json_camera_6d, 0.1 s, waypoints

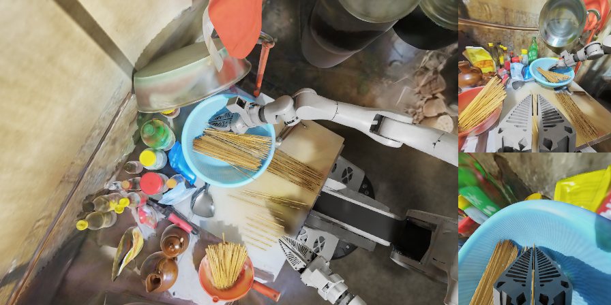R -62 -111 1326, -74 7 67, 31 -85 43, 2. L 183 295 1157, -64 -58 50, 65 -76 -3, 11. Camera 1379, 0 -7 -100
{"right": {"position": [-0.062, -0.111, 1.326], "rotation": [-0.597, -0.528, -0.604, 0.310, -0.846, 0.433], "gripper": 0.002}, "left": {"position": [0.183, 0.295, 1.157], "rotation": [-0.397, -0.311, -0.864, 0.655, -0.755, -0.030], "gripper": 0.011}}

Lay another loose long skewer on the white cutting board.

{"right": {"position": [-0.063, -0.113, 1.322], "rotation": [-0.592, -0.529, -0.608, 0.310, -0.846, 0.434], "gripper": 0.000}, "left": {"position": [0.183, 0.296, 1.158], "rotation": [-0.399, -0.304, -0.865, 0.653, -0.757, -0.035], "gripper": 0.012}}
